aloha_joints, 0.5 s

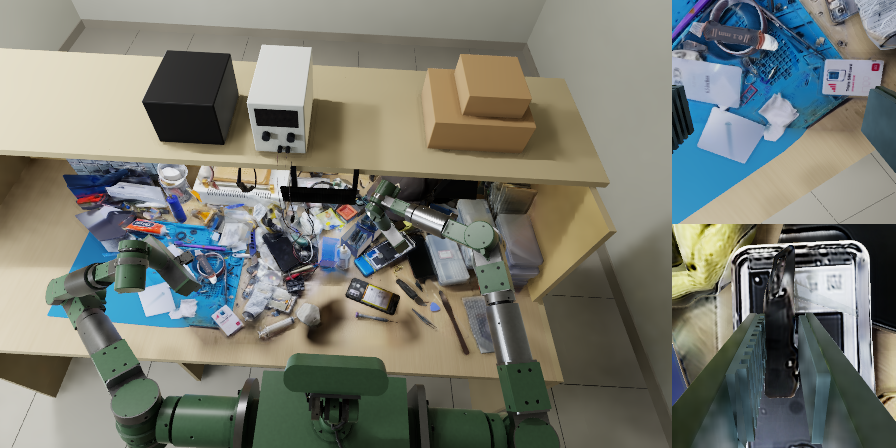R joints 11 98 -35 -51 98 79 112, 619 -193 42, 24 -36 -90, -83 -55 0, 16. L joints -157 -45 125 -140 -91 124 -40, 356 404 229, 27 -3 -96, -65 -75 -15, 86. Camera -108 11 1195, 56 0 -83, 4 -100 3
[-2.733, -0.784, 2.186, -2.440, -1.580, 2.160, -0.702, 1.00, 0.200, 1.702, -0.604, -0.896, 1.717, 1.384, 1.961, 0.19]

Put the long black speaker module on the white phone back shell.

[-2.738, -0.791, 2.191, -2.435, -1.578, 2.162, -0.704, 1.00, 0.196, 1.701, -0.608, -0.907, 1.708, 1.372, 1.977, 0.36]
